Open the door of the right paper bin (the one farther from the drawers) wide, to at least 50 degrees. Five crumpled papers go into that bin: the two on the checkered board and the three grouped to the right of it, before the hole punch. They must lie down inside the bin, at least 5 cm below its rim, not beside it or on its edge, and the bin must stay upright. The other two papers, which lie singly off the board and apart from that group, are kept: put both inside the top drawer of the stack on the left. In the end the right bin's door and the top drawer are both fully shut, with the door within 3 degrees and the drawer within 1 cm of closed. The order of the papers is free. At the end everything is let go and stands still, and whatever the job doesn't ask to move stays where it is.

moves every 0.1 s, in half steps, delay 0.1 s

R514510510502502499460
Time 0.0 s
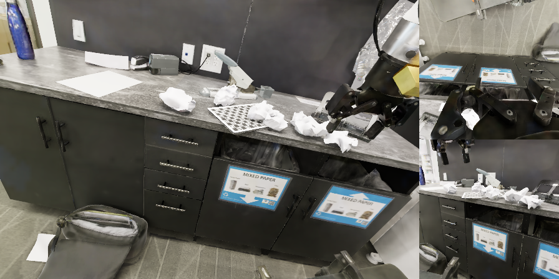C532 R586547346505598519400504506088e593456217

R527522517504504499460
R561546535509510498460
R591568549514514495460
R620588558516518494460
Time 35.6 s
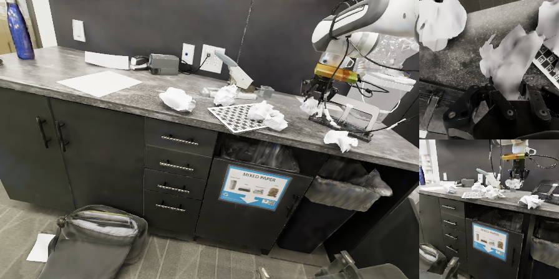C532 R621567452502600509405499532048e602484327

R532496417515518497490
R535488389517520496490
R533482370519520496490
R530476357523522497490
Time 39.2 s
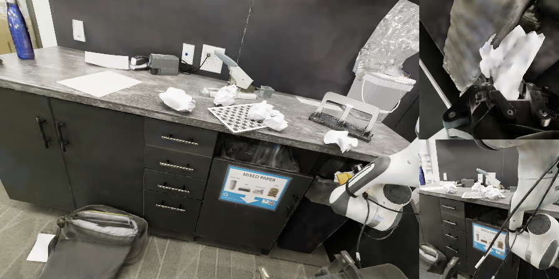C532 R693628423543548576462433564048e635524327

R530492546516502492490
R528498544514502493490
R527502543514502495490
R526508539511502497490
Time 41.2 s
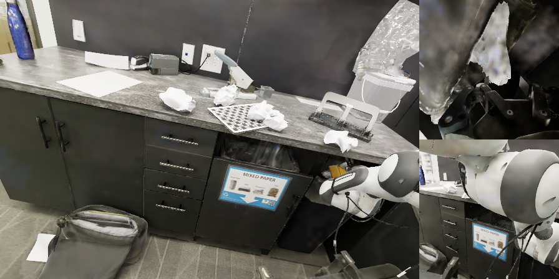C532 R701631446545535582460426554067e632556323

R500506498500500498517
R500504498500500498509
hold
hold
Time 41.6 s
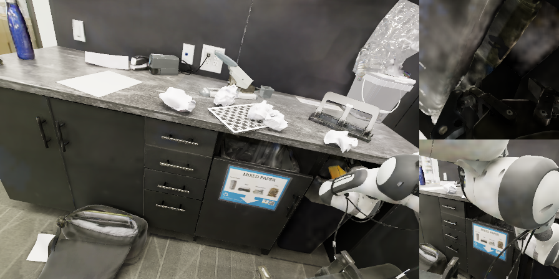C532 R701632446545535582460425553088e631558323

hold
hold
hold
hold
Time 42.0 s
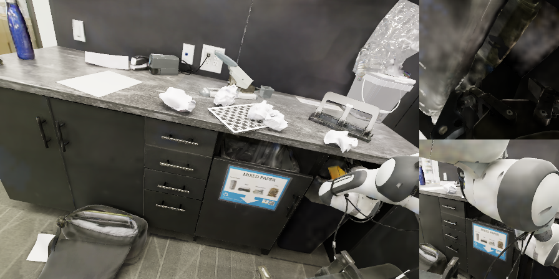C532 R701632446545534582460425553088e631558322

hold
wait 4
R497498485497498497500
R497494470495494495500
R491490451492490492500
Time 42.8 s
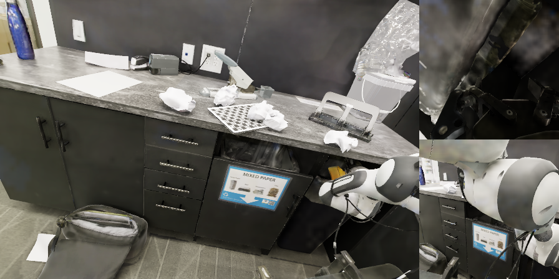C532 R701632445545534582459426553088e631557322

R484484437487486493500
R477486418482486498500
R470488404479486503500
R453502382472488512500
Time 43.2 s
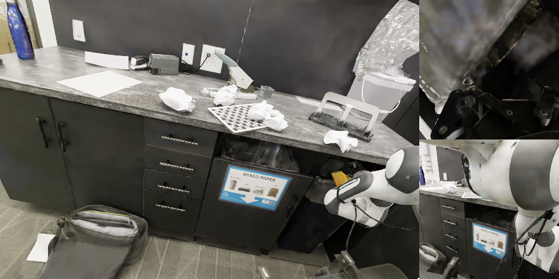C532 R701631438543534583452430553088e634549324

R436514363469488517500
R425518352465492525500
R416518346464494528500
R412500345466498531500e526334477
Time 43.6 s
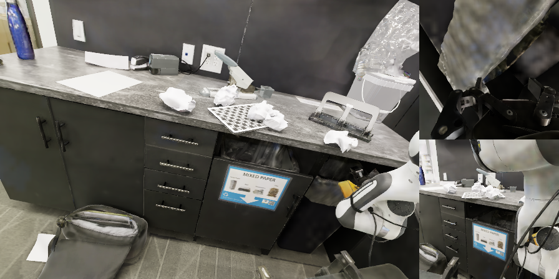C532 R697635422538547580453435560088e639533324

R408484346465502533500e520330468
R400446352467506535500
R390416360466508537500
R385368380466512539500
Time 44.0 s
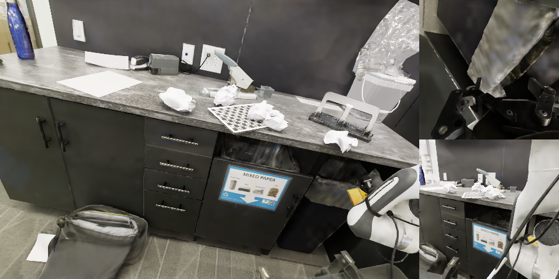C532 R690636401535562571464439571088e641514321

R385330396467518541500
R390298428468522540500
R395282450471528536500
R399288484472528532500
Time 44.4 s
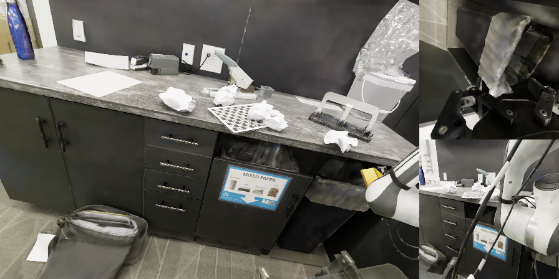C532 R682615392530576558484444581088e633484313

R399302510475526529500
R395332532476526531500
R400356546476528533500
R407386552471530536500
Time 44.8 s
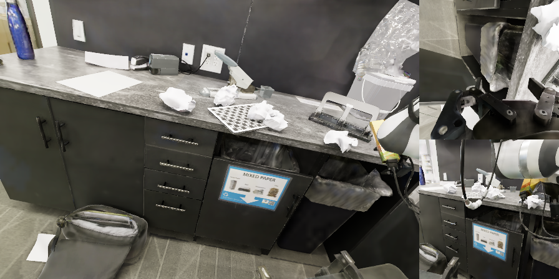C532 R673589395527585545503452588088e616460299

R418406560468532538500
R424430566464532539500
R429448571462534538500
R437468571462532536500
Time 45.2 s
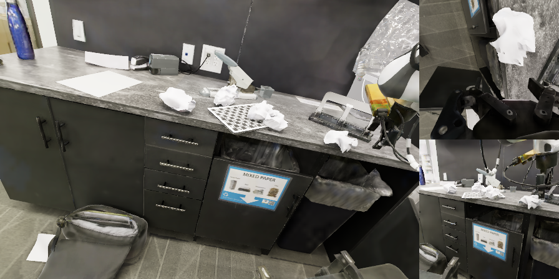C532 R659571403513596525531472591088e606454293

R446484571463530532500
R460500564469522525500
R470506556475516519500
R480510540483508512500
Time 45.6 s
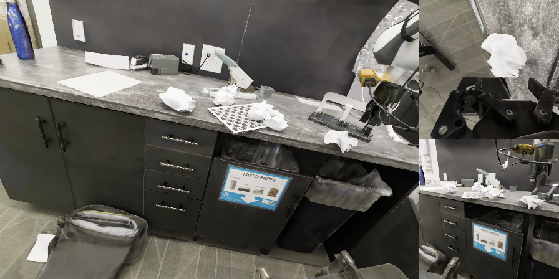C532 R651566410500600508548493587088e607459301

R485508527490502508500
R488506518495498505500
R487502511
R488500507
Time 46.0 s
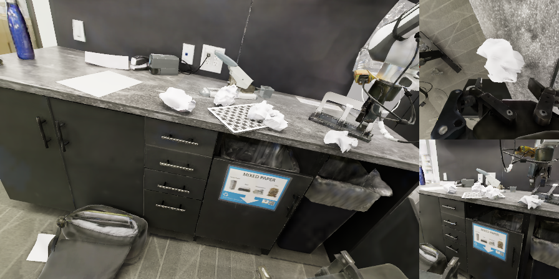C532 R651567414497600503552499586088e608463306

R486500505
R488500505
R493502504
hold
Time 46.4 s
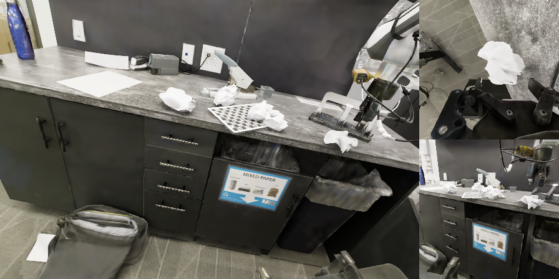C532 R649567415496600502551500586088e608463307

hold
R504500499
hold
hold
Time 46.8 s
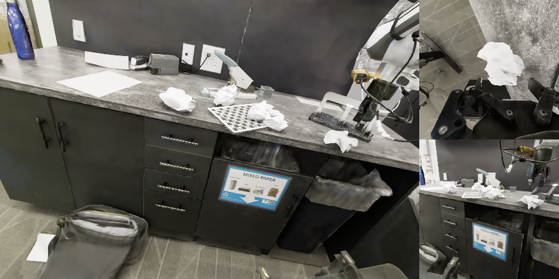C532 R649567415495600502551501586088e608464307

hold
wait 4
R503520503
R506540508
R507570512
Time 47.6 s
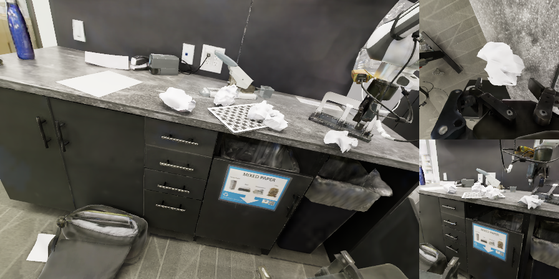C532 R649568415495600502550501586088e609464308

R510594517
R508598518
R503594515
R501576513
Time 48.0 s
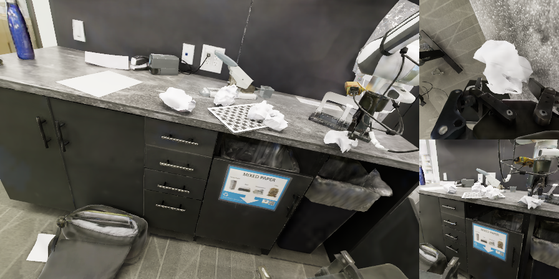C532 R650580415495600500550502587088e610468312

R500562510
R497542505
R494530501
R497516505
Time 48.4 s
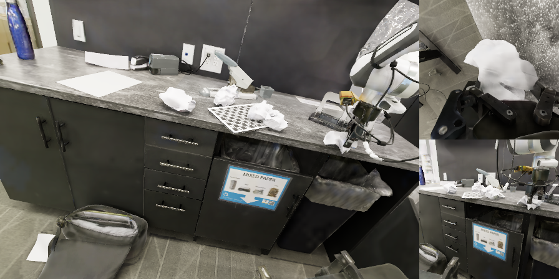C532 R650587416496600500550502587088e611471315

R499506506
R499502506506502499460
R499502506506502499460
R498502501504502499460
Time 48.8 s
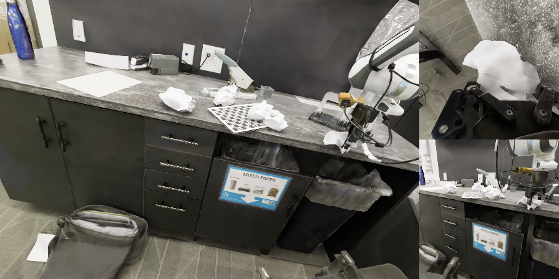C532 R650589417496600501550502587083e611472316

R498504500502502499460
R497506497502500500460
R497504495500500500460
R497504495500500500460
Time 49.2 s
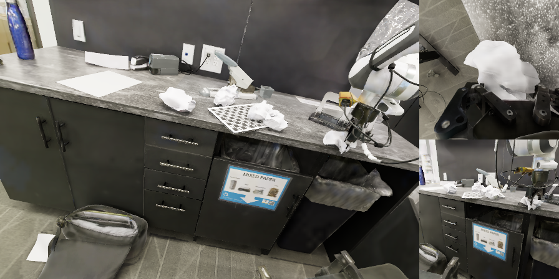C532 R650589418496600502550500586076e611472315

R497506495
R497504495
R497504495
R497504495
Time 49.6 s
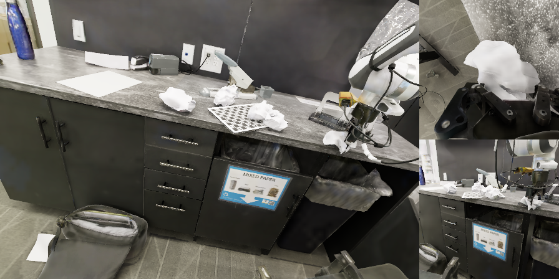C532 R650589418496600503550500586075e611472315

R496490493
R496476493
R496444493
R496412491
R495392486
R494386482
R495402480
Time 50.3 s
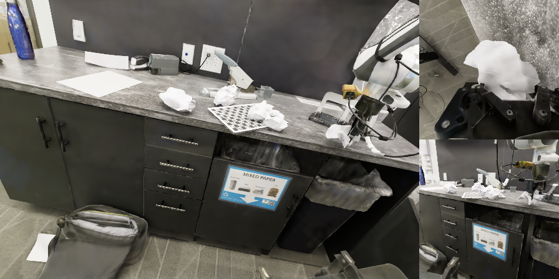C532 R650580418496600504550498586075e610469312

R496422481
R500452484494502499490
R501472486494502499490
R503484488492502498490
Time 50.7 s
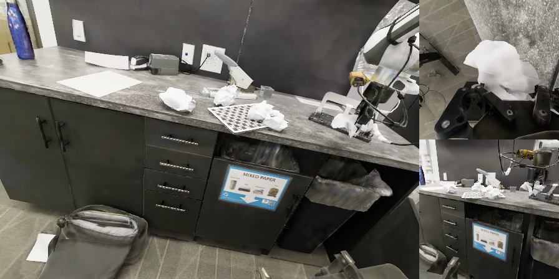C532 R649570417495600505550498587075e609465308

R503488488492502498490
R503488488494502499490
R504488491494502499490
R504488493494502499490
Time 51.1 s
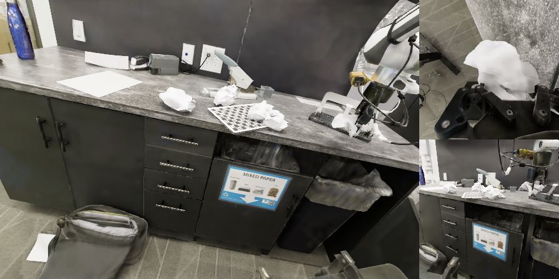C532 R649570417495600504550499587075e609464308

R505488495
R506490499
R504496499
hold
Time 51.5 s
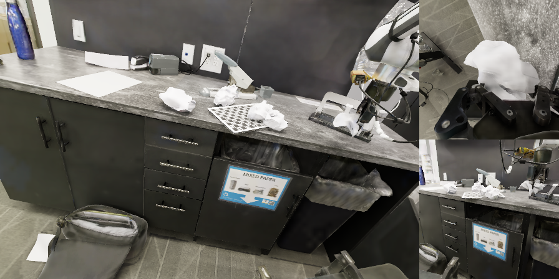C532 R649568416496600502551500586075e609464308

hold
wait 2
R504504493505494495490
R510504484511486490490
R520508468521472480490
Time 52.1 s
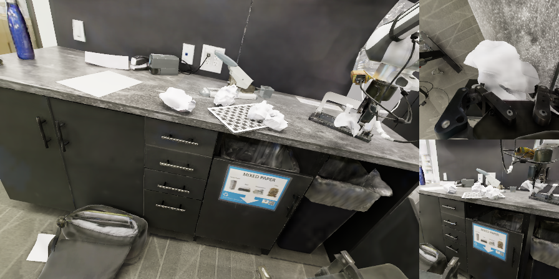C532 R650568416497600502550500586075e609464307

R525510448529460472490
R530516429536448463490
R530520417539440460490
R532532411538438456490
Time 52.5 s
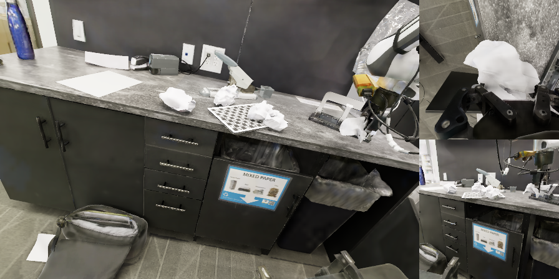C532 R656570413510598517532481593075e607459302

R534542411536436455490
R535560414532438454490
R536572420527440455490
R539598425525442457490
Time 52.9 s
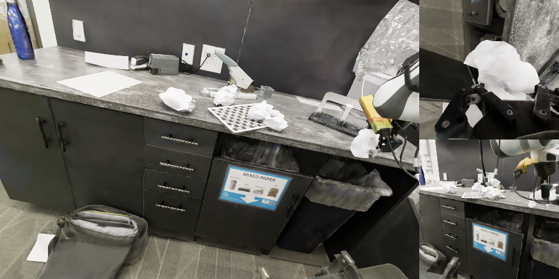C532 R663578403523589539497461592075e609456296

R543622432520444460490
R550648448517448463490
R552666465516450467490
R556666507520454468490
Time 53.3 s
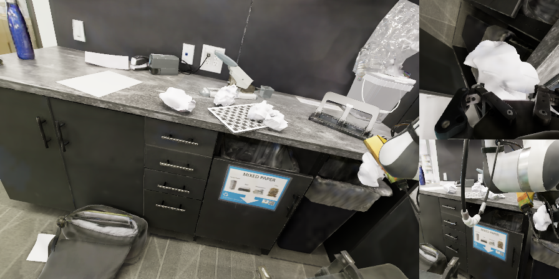C532 R668592393527581552468456584075e616462302

R562662542522456468490
R567642574524464469490
R567626588525470471490
R561598595526476476490e568676541
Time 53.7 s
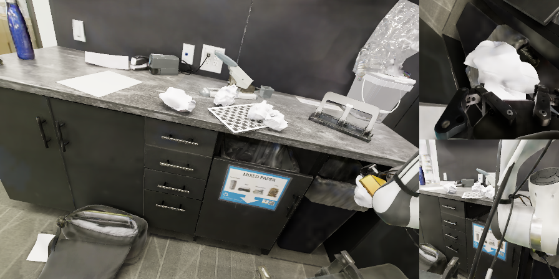C532 R677617393526572564444457571075e631488317

R555574596526480477490e558656522
R553546597528486478490
R551528597529488480490
R544510589527492482490
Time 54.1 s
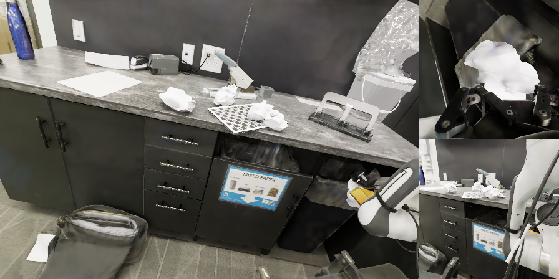C532 R682629404526565572435456563075e637507323

R540500580527494484490
R536490571524496485490e525576492
R534484562524498485490e526568488
R535480558524500487490
